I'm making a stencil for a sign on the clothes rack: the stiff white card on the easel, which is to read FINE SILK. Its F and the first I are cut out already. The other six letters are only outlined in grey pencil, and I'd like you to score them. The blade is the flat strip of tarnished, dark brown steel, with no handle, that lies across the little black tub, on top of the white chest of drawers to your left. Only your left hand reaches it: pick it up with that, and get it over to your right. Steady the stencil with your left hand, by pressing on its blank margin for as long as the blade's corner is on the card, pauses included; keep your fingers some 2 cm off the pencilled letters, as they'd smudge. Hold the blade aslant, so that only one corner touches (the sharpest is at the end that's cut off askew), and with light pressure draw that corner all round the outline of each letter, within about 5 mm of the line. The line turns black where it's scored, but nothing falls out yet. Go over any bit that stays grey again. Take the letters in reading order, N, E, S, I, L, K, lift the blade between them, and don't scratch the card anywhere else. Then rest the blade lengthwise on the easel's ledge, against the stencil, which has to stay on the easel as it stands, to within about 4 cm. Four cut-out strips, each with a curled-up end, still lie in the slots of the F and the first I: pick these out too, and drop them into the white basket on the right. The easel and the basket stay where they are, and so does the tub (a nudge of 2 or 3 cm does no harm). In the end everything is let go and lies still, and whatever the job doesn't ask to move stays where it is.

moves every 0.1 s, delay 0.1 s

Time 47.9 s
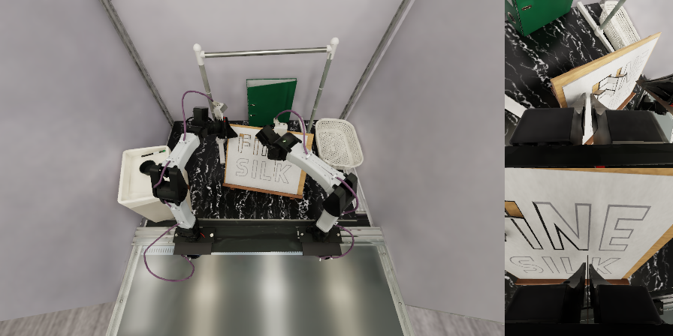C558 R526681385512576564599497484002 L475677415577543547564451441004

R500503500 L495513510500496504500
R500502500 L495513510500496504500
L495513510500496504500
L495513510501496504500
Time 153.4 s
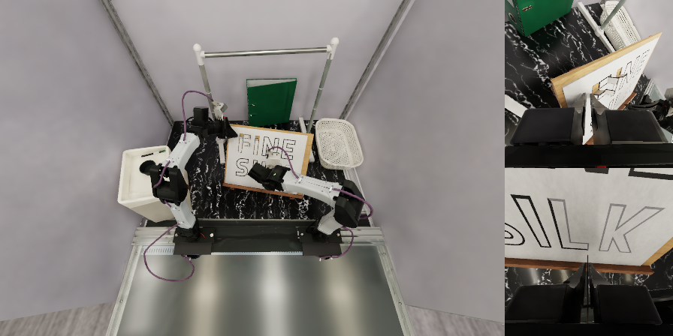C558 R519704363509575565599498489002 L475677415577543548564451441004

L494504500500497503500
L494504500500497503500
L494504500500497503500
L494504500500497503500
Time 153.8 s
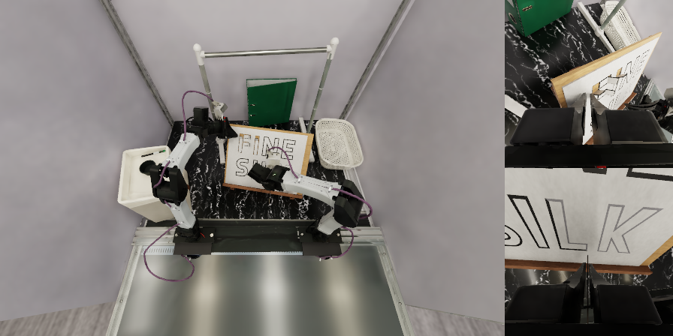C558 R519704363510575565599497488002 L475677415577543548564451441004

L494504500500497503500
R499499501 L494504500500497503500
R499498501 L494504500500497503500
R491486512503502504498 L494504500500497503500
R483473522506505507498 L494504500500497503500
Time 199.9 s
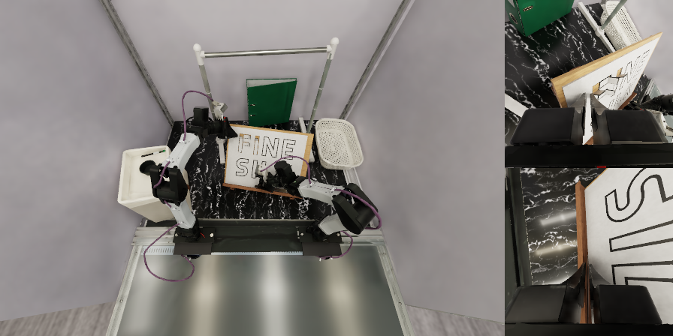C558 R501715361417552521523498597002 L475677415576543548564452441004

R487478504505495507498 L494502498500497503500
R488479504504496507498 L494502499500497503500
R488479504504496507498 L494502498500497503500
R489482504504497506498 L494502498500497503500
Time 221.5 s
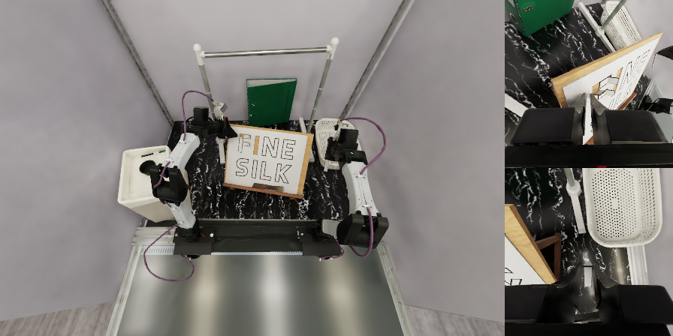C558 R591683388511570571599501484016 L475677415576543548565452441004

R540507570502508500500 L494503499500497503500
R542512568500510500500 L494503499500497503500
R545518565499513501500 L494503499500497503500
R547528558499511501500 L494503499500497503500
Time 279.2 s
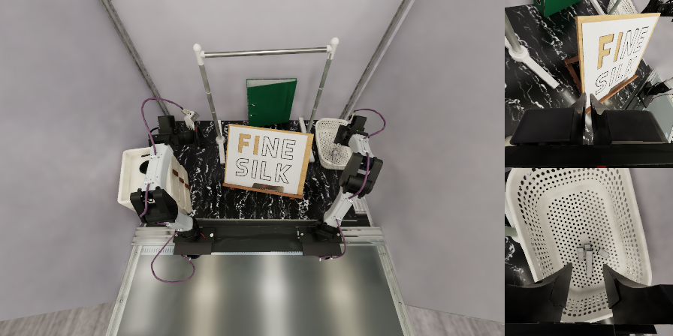C558 R623707422521573564594501467050 L447670395572546552569455443004

R484440453
R485446454
R486458457
R490476465497500501500
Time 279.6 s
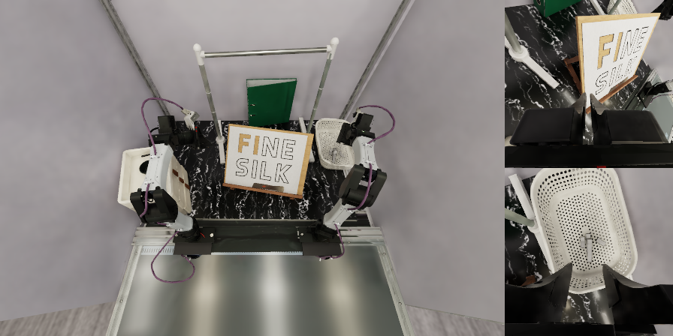C558 R619690412523569568595501467050 L447670395572546552569455443004

R492489469495500502500
R494494474495500502500
R495493477496500501500
R496492482
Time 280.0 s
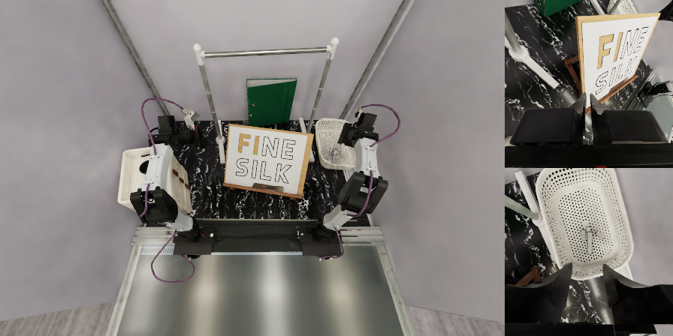C558 R617686407522571567594501467050 L447670395572546552569455443004

R497493486
R498495488
R499496489
R500496489
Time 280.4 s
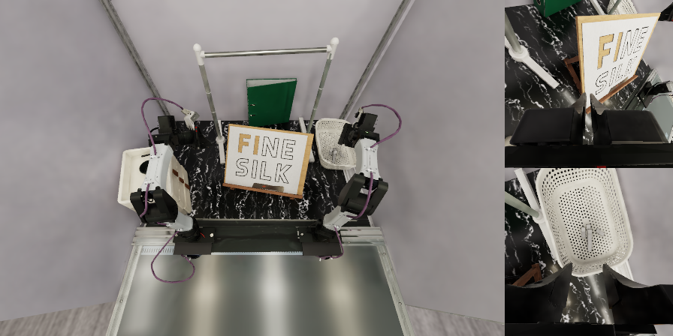C558 R617685405522571566594501467050 L447670395572546552569455443004

R500495490
R499495492
R499496495
R500499497
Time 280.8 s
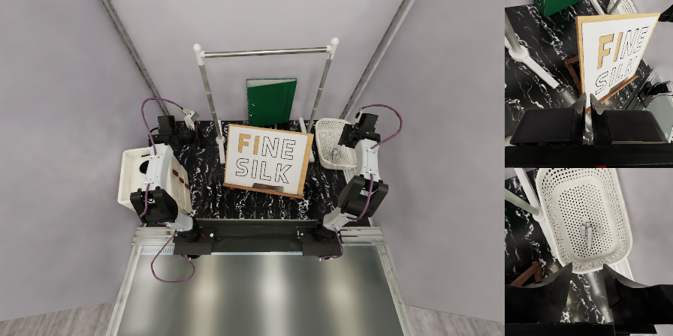C558 R616684403522572566594501467050 L447670395572546552569455443004

hold
hold
hold
hold
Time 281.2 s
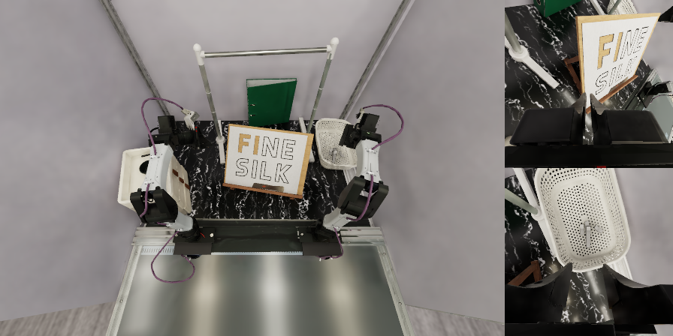C558 R617684402523572566594501467050 L447670395572546552569455443004

hold
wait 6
L500500500500500500540
L500500500500500500540
L500500500500500500535
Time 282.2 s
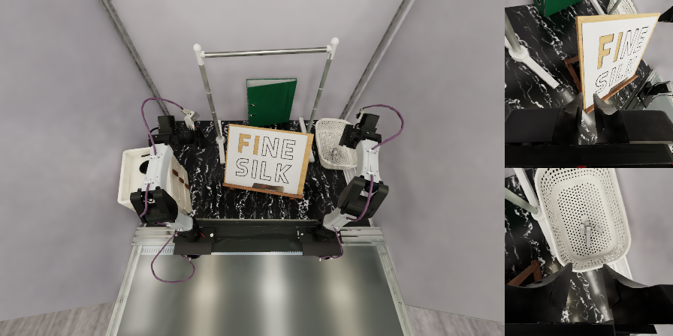C558 R617684402522572566594501467050 L447670395572546552569455443029

L500500500500500500509
L500500500500500500506
hold
hold
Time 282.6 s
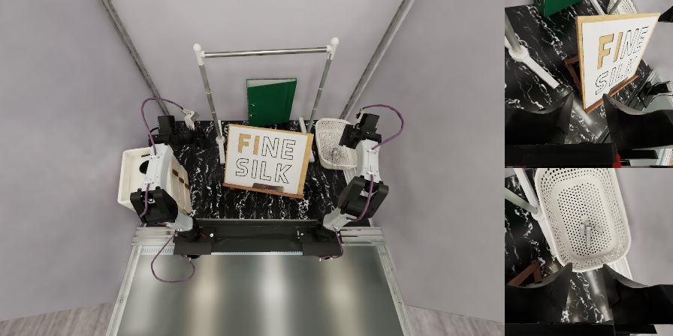C558 R617684402522572566594501467050 L447670395572546552569455443051

hold
hold
hold
hold
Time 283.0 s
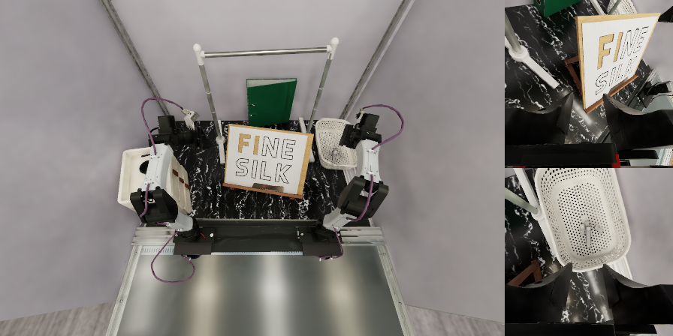C558 R617684402522572566594501467050 L447670395572546552569455443051

hold
hold
hold
hold
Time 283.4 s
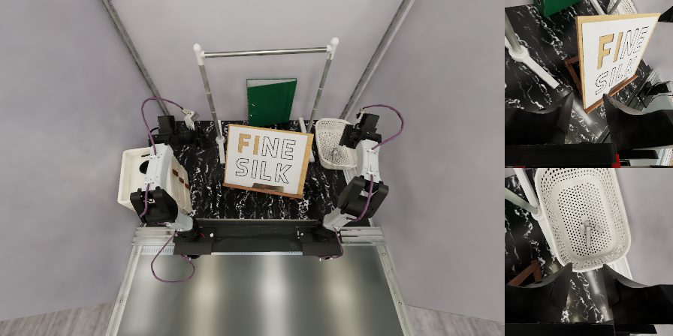C558 R617684402522572566594501467050 L447670395572546552569455443051

hold
hold
hold
hold
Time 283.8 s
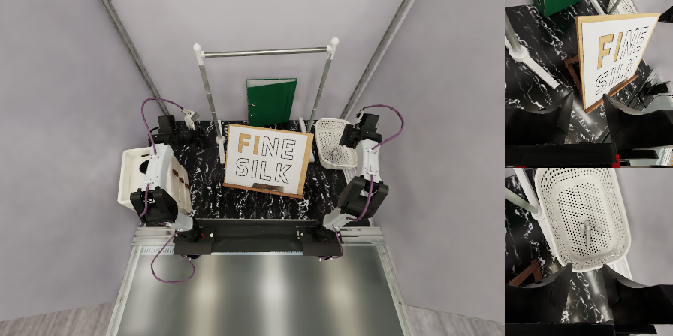C558 R617684402522572566594501467050 L447670395572546552569455443051

done
